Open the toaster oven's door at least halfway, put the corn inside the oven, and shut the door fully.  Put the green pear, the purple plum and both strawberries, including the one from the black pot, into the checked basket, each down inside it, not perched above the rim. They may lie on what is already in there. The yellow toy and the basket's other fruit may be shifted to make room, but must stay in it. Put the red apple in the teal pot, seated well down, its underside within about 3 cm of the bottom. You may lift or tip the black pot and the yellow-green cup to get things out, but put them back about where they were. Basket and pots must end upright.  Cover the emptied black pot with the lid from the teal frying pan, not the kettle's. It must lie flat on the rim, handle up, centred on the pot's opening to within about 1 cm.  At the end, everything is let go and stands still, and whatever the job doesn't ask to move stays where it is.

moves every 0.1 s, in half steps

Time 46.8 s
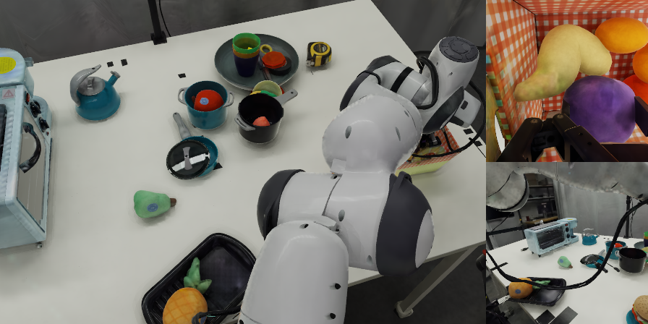C556 R607720416512598516480487597065e530625312

R507514520507500503490
R507512520507500503490
R507512522507500503515
R507512522507500503516
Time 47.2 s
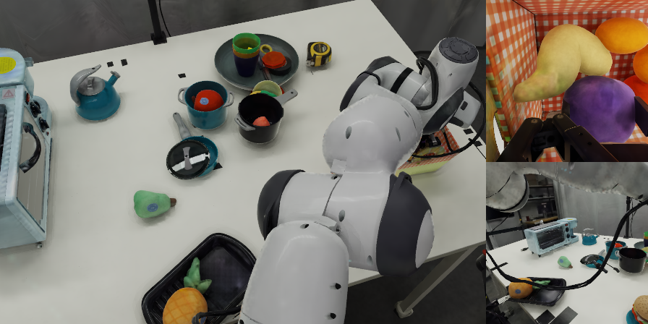C556 R607720417512598516481486597068e531626312

R507510520507500503516
R506508517506498502509
R504506512
R501502509
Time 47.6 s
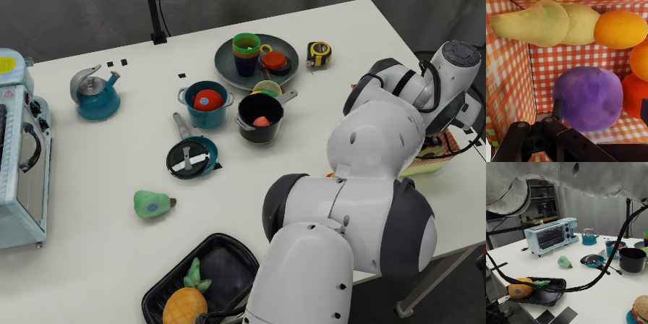C556 R608721419511598519481483597080e532628312

R499500504
hold
R496498499
R497498497
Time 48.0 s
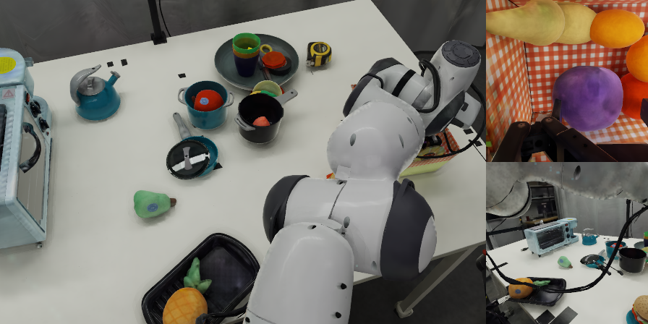C556 R608721419511597520480483597080e533629312

R498498495
R498500495
R498500495
R498500495
R498500495
R498500495
R498500495
R498500495
R498500495
R498498495
R498498495
R499498497
R499496497
